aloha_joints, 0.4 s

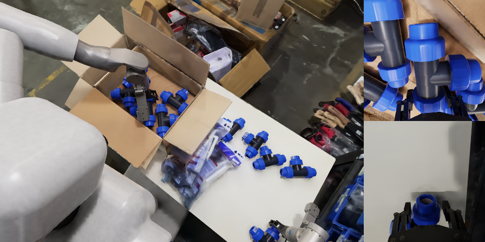R joints 11 80 -59 -72 95 43 0, 220 -568 50, 0 0 -100, -23 -97 0, 56. L joints -102 35 129 -102 -8 9 -57, 387 157 204, 3 1 -100, -60 80 -1, 55. Camera 108 -176 1058, 30 18 -94, 50 -86 0
[-1.784, 0.609, 2.249, -1.775, -0.144, 0.152, -0.995, 0.76, 0.184, 1.400, -1.024, -1.265, 1.658, 0.753, 0.008, 0.77]

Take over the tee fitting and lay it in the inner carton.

[-1.738, 0.592, 2.261, -1.745, -0.130, 0.156, -0.963, 0.19, 0.188, 1.354, -1.029, -1.216, 1.629, 0.741, 0.022, 0.77]
